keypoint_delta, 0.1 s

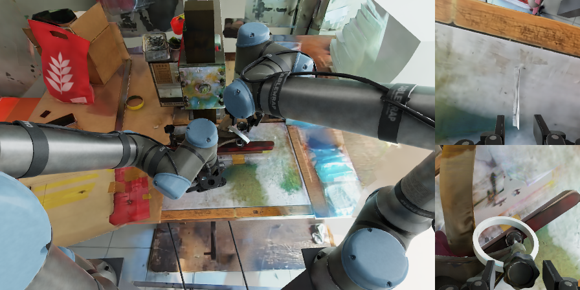R 75 580 551, 0 100 0, 85 0 -53, 52. L -53 717 420, -4 99 14, -96 0 -28, 32. Camera 764, -1 78 63, 100 1 0

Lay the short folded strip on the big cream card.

R500500500504500497496500502 L500525499505499501495499497
